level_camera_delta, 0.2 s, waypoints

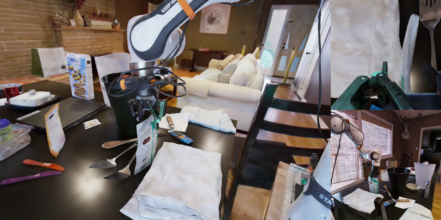R -43 307 542, 11 98 -18, -91 18 38, 56. Camera 479, 2 41 91, 100 -4 0

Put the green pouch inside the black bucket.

R499506498502501503460
